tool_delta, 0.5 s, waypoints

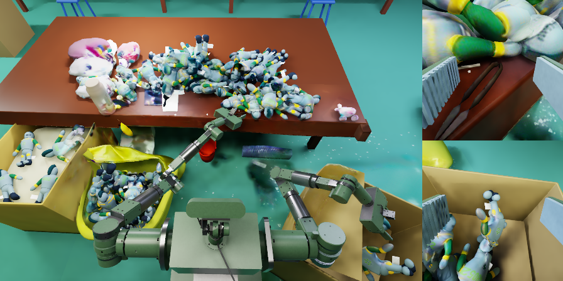R 676 949 233, 68 59 -44, -51 -5 -86, 85. L 150 1068 938, 66 38 65, 71 -1 -70, 69. Camera 1384, -2 82 57, 100 2 0

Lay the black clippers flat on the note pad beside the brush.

R500500500500500500501 L494494525500501501484
